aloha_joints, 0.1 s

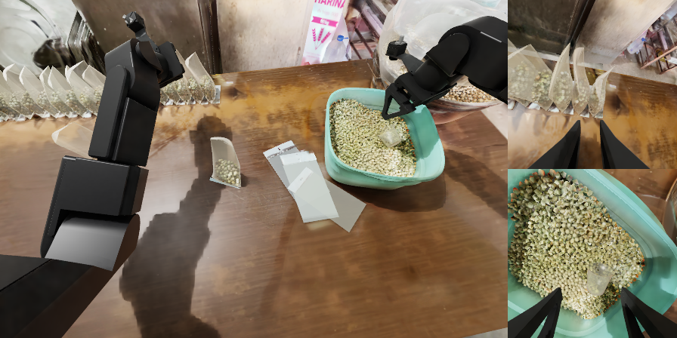R joints -57 52 65 -89 -71 -5 80, 587 -303 142, 12 7 -99, 48 -88 -1, 61. L joints 32 -11 -10 84 31 25 -61, 713 213 148, 74 -17 -65, 14 -91 39, 20. Torso joints 69. Base. Camera 218 26 517, 50 -1 -87, -1 -100 1
[0.550, -0.192, -0.182, 1.472, 0.548, 0.436, -1.071, 0.20, -0.999, 0.909, 1.138, -1.561, -1.243, -0.087, 1.391, 0.61, 0.069, 0.000, 0.000, 0.000]

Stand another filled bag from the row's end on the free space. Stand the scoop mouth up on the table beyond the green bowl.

[0.560, -0.192, -0.189, 1.472, 0.543, 0.436, -1.071, 0.19, -0.999, 0.909, 1.138, -1.560, -1.243, -0.086, 1.391, 0.62, 0.069, 0.000, 0.000, 0.000]
